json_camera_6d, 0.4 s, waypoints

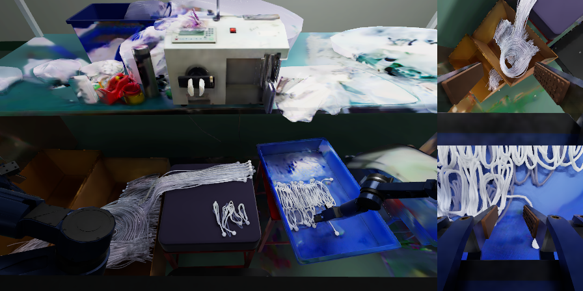R 458 332 930, -3 48 88, 99 -9 8, 41. L -524 124 577, 0 44 90, 74 60 -29, 75. Base. Camera 651, 0 -69 -73
{"right": {"position": [0.458, 0.332, 0.930], "rotation": [-0.114, -0.872, 0.476, 0.993, -0.087, 0.079], "gripper": 0.041}, "left": {"position": [-0.524, 0.124, 0.577], "rotation": [0.670, -0.669, 0.322, 0.742, 0.601, -0.295], "gripper": 0.075}, "base": [0.000, 0.000, 0.000]}

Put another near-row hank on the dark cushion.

{"right": {"position": [0.461, 0.343, 0.920], "rotation": [-0.120, -0.866, 0.485, 0.993, -0.093, 0.078], "gripper": 0.042}, "left": {"position": [-0.524, 0.125, 0.578], "rotation": [0.670, -0.668, 0.324, 0.742, 0.601, -0.296], "gripper": 0.075}, "base": [0.000, 0.000, 0.001]}
